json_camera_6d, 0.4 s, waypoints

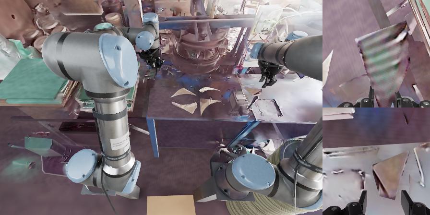R 655 -153 933, 3 59 81, 10 -81 58, 52. L -41 -249 945, 3 59 81, -89 -34 29, 29. Camera 760, -3 -58 -81
{"right": {"position": [0.655, -0.153, 0.933], "rotation": [-0.994, -0.065, 0.085, 0.103, -0.805, 0.584], "gripper": 0.052}, "left": {"position": [-0.041, -0.249, 0.945], "rotation": [-0.447, 0.733, -0.512, -0.894, -0.344, 0.287], "gripper": 0.029}}

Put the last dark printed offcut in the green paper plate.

{"right": {"position": [0.655, -0.154, 0.933], "rotation": [-0.994, -0.066, 0.085, 0.103, -0.805, 0.584], "gripper": 0.052}, "left": {"position": [-0.100, -0.302, 0.855], "rotation": [-0.335, 0.770, -0.544, -0.942, -0.253, 0.223], "gripper": 0.000}}
